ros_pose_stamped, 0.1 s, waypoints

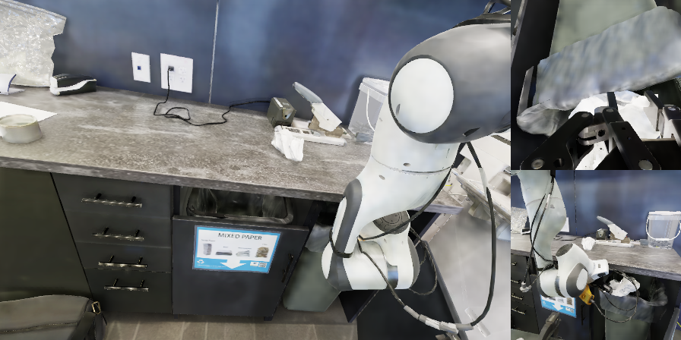R 578 -169 -142, 52 -39 -76, 62 79 2, 33. Camera 121 341 391, 81 -25 -53, -18 -97 18
pose: {position: {x: 0.5780, y: -0.1685, z: -0.1418}, orientation: {x: 0.309, y: 0.885, z: -0.105, w: 0.332}}
gripper: {position: 0.0325}

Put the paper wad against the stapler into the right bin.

pose: {position: {x: 0.6131, y: -0.1855, z: -0.1509}, orientation: {x: 0.259, y: 0.872, z: -0.125, w: 0.395}}
gripper: {position: 0.0001}
